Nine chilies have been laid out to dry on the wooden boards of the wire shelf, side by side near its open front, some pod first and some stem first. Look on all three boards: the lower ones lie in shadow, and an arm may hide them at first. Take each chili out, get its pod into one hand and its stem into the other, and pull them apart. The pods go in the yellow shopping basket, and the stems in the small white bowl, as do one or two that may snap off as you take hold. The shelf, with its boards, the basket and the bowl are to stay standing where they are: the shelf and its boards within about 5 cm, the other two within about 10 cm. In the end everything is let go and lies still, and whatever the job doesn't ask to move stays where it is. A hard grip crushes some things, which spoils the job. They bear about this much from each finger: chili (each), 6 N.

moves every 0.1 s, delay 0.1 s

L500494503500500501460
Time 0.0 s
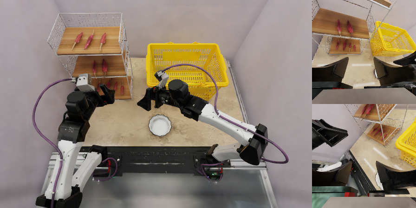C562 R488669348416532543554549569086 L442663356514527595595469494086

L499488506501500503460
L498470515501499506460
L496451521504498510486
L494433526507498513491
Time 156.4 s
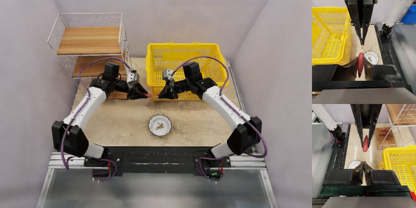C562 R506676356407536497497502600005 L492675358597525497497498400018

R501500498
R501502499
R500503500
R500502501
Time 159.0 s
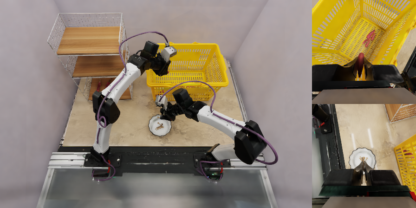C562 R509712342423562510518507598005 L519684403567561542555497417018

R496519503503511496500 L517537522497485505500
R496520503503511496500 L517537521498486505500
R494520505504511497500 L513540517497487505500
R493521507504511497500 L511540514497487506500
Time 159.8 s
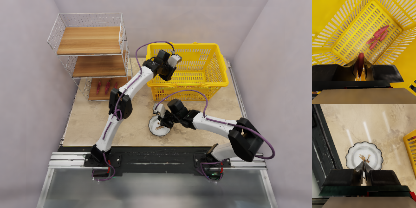C562 R509726339431570518530505595005 L525710412552573544568496427018

R491508511505506503500 L497532499496492508500
R491506511505506504500 L494527495496493509500
R491504511506505504500 L493521493496493509500
R492505511505505504500 L493519494496494508500
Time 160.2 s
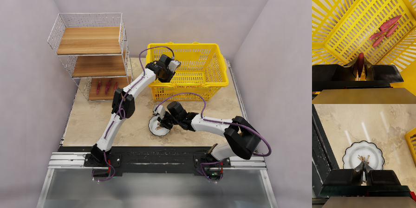C562 R509730340431569522534504594005 L523721411544580540571496430018

R493505510505504503500 L492521492496494509500
R493503510505504504500 L492520491496494509500
R493502509505504504500 L492516491496494509500
R494502509505504503500 L494513492497495508500
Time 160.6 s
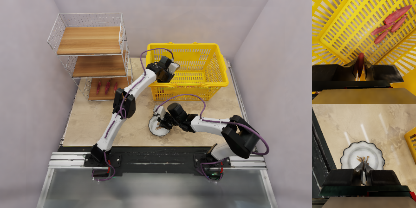C562 R508732341429567524535503594005 L520725409539585537573496431018

R494501509504504503500 L495512493498495507500
R494500509504504502500 L495510492498496507500
R495500508503504502500 L495508492498496507500
R495501508503503502500 L495509492498496507500
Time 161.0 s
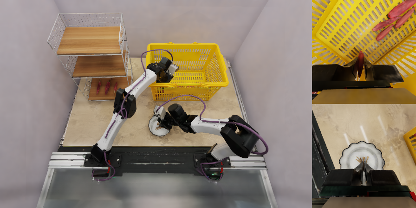C562 R508732341428565526535502594005 L518727407535588533574497432018

R496501507503503502500 L496508494499496506500
R496501506502503501500 L497507494500496506500
R496500505502503501500 L499506496500496505500
R495499506502503501500 L499505497501496504500
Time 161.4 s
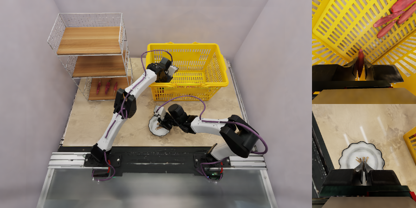C562 R508733341428564526536502593005 L516728405532589531574497433018

R496499506502503501500 L500505498501496504500
R497499504 L501504499502497503500
R497498503 L501504499502497503500
R498498502 L501504499502497503500
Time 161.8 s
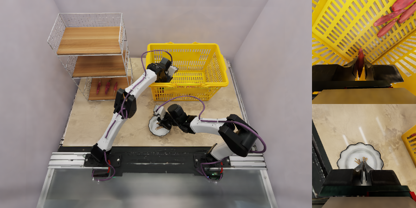C562 R507733343428564529538501593005 L516729405531590531574497433018

L501504499502497503500
L501503499501498502500
hold
L500500502
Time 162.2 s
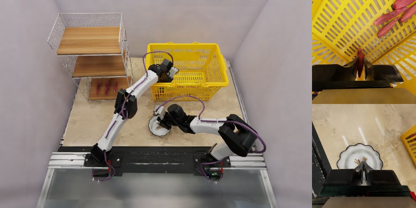C562 R507733343428563530538500592005 L517730404528591531576499434018

L499500503
L499500502
hold
hold
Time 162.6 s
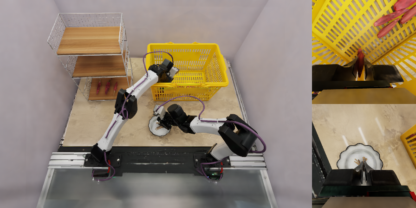C562 R507733343429563530538500592005 L517730404528590533576500435018

hold
hold
R499499500500499500517 L500499500500500500516
R499499500500499500517 L500500500500500500516
R499499500500499500512 L500500500500500500512
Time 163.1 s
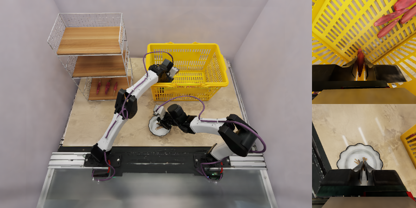C562 R507733343428563530538500592015 L517730404528590532576500435027

hold
hold
R501501498
R499495497498501500500 L502497504502500499500
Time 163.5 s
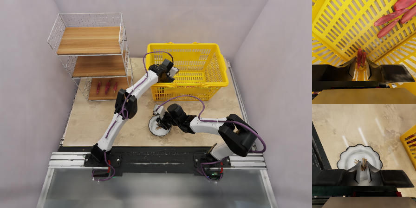C562 R507732343428563530538500592022 L517730404528590532576500435034

R497488496497502500500 L505495507504500497500
R502473495499502504500 L511485515508499493500
R510459494501502507500 L517475521512498489500
R517457494503501508500 L519458523515497487500
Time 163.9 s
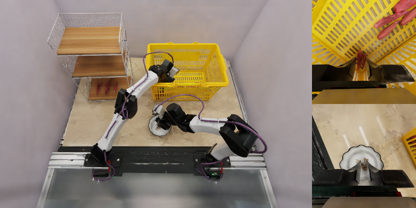C562 R506731342429564528538502593022 L517731405529590534576500435034

R520464493503501508500 L519444523517496485500
R524480492501501505500 L517431521518496484500
R521498491 L513435516515497486500
R521502490498500501500 L509431512515497487488
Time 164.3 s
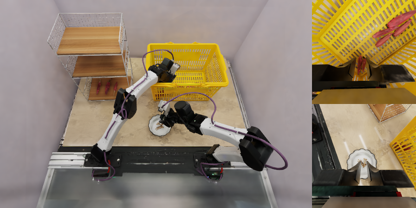C562 R509715342422553532538500592022 L522725411537582544578499437034

R520499491500499501500 L505433507513496489488
R522495492501500503500 L502433502512496490491
R518494493 L502442502511496491500
R514497494501499502500 L498440497511497491500
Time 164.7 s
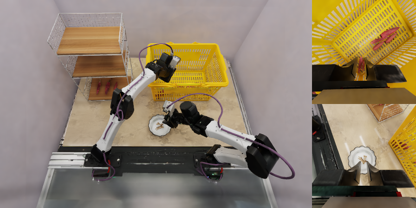C562 R513712340420550533538501592022 L523711413541575552579499439022

R512503494 L495439493511496491500
R513506494499500499500 L493435489511496491500
R511507495 L496441493510497492500
R509507496 L494440491511497492500
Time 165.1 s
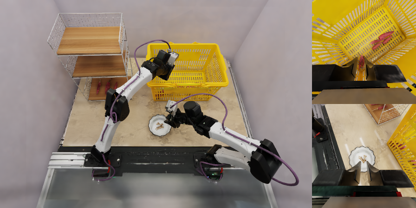C562 R515709339419548533537501593022 L520701411542570558581499442022

R508509497 L490445487510497493500
R508510498 L490457487507497494500
R508510498 L486454485508497494500
R506507498 L484450484509496493500
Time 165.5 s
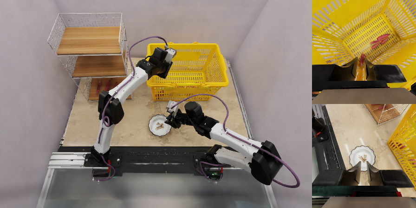C562 R516710339419548533538501593022 L517691407543565562583499444022

R503503499 L477453479509496494500
L474451477510495493500
L471452478511495492500
L469455479511494492500
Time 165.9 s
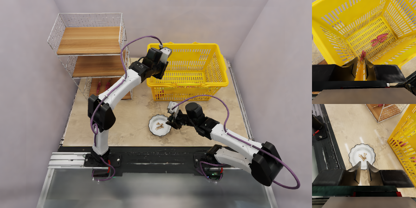C562 R518711338419549533538501593022 L511684401543563565584499446022

L467461480510494492500
L466466481510493493500
L462473483510493493500
L460476484510492493500
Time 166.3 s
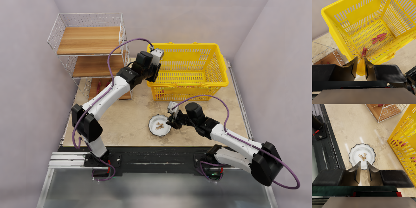C562 R518711338419549533538501593022 L501675391543556571586499449022

L458481486511491492500
L459483487511491492500
L459489489512491492500
L460493491512491493500
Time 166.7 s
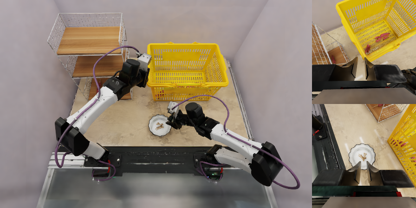C562 R518711338419549533538501593022 L488674383539551577589498455022

L462500494512491493500
L464504496512491493500
L466509500512491494500
L468512503512491494500
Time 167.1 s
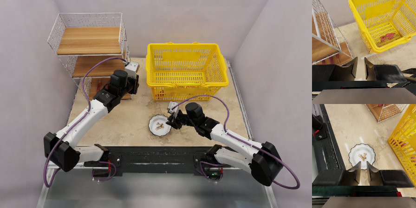C562 R518711338419549533538501593022 L475680379535544583593498462022

L471514506512491495500
L473515508512492495500
L474515510512492496500
L475515511512492496500
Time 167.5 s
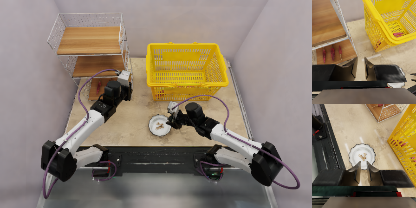C562 R518711338419549533538501593022 L466691377528540587595497470022

L476515513512493497500
L476515513512493497500
L475514514513493497500
L475515515513493498500
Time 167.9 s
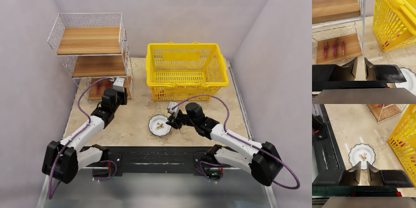C562 R518711338419549533538501593022 L458701378522537590597497478022

L475517516512494499500
L475517516512494499500
L474515515512495499500
L474513515513495499500
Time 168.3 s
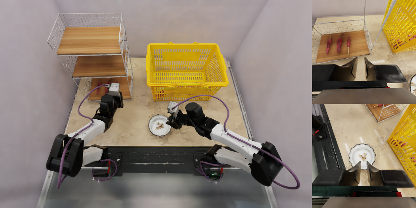C562 R518711338419549533538501593022 L448714380512533593599496488022

L475510514513495500500
L477506514513496500500
L483498513513498500500
L486493512512499501500
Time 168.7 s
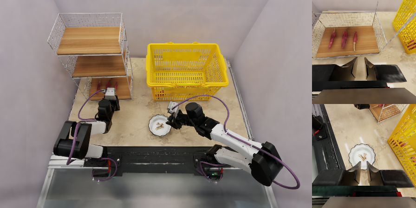C562 R518711338419549533538501593022 L439725381505531595600496496022

L489492510511499501500
L490494508510500501500
L490497506508500501500
L492497506507500501500
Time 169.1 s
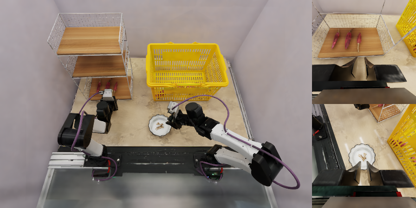C562 R518711338419549533538501593022 L435727383502527596600495499022

L494494506507500502500
L495494506506501502500
L494496504505500502500
L493498503505500502500
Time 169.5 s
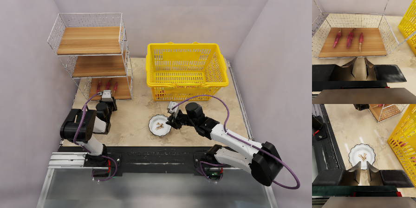C562 R518711338419549533538501593022 L433728383500524597600495501022

L495498503504500502500
L496497503504501502500
L498493504504501502500
L498493503504501502500
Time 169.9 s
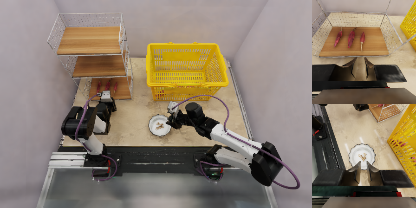C562 R518711338419549533538501593022 L432729383499524597600495502022

L499495503503502502500
L499495503503502502500
L499496502
L500497501
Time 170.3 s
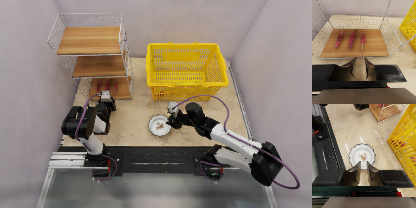C562 R518711338419549533538501593022 L431728384500522598600496501022

L501498501
hold
hold
hold
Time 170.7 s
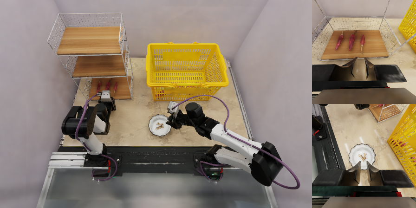C562 R518711338419549533538501593022 L432727384501520598600497500022

hold
L500504514
L501506526
L501505529
L501497533
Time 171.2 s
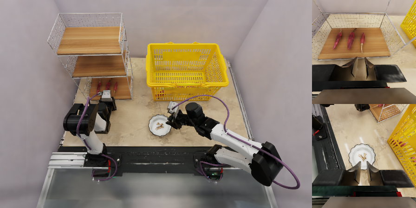C562 R518711338419549533538501593022 L432731387501523597600497500022

L502494529503500500500
L502495528
L502497526
L502499519
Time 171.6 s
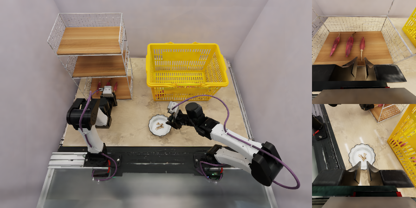C562 R518711338419549533538501593022 L432731394501521598600497500022

L501501516
L501503513
L501503513
L501501512
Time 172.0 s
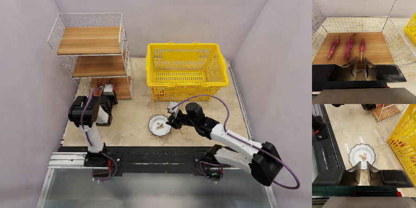C562 R518711338419549533538501593022 L432732398501522598600497500022

L501500511
L501501509
L501502508
L501502506
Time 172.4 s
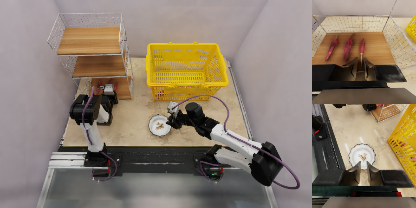C562 R518711338419549533538501593022 L432733399501521598600497500022

L501501505
L501502505
L501502504
L501502504
L501502504
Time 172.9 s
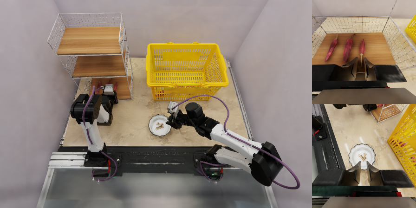C562 R518711338419549533538501593022 L432733400501520598600497500022

L501502503
L501502501
L501502500
L501502499
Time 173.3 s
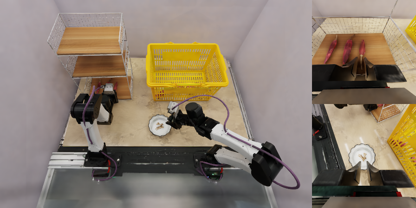C562 R518711338419549533538501593022 L432733401501520598600497500022

L501502499
L501502499
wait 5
L500501498
L500501497
L499501497499500500484
L500501497499500500484
L500501497499501500490
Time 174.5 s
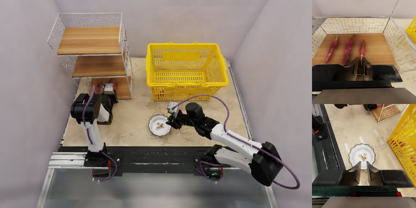C562 R518711338419549533538501593022 L432733401500520598600498501011

L502501497
L501501497
L503501497
L503501497
L502501497
L502501497
L502501497
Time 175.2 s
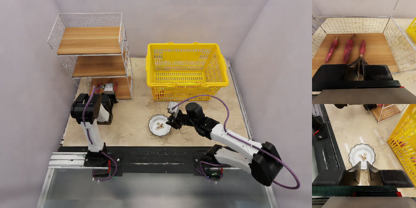C562 R518711338419549533538501593022 L432733401500520598600498501005

L501501497
L501501498
hold
hold
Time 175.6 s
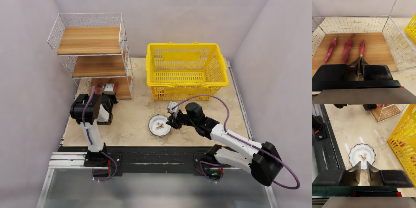C562 R518711338419549533538501593022 L432733400501521598600497499005

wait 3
R499500501500499500500 L499500499
R499499501500498500500 L499498499
R498499503500496499500 L499494497
R497497505501494499500 L499490496
R495495506501491499500 L499484493
